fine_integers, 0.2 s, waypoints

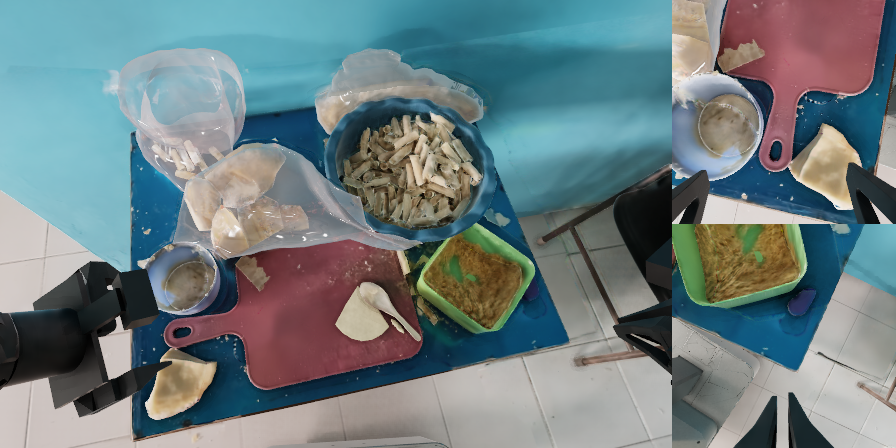R 344 -268 143, 33 22 -92, 55 -83 0, 7. L 370 257 123, 24 -43 -87, -93 -36 -8, 85. Camera 287 66 581, 40 -4 -91, -4 -100 3
34448,-26806,14301,-28432,-8602,-5818,699,36988,25663,12325,23272,-16252,6796,8505

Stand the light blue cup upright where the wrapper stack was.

34464,-26797,14306,-28430,-8603,-5822,713,38060,25270,12291,22922,-16624,6844,8592
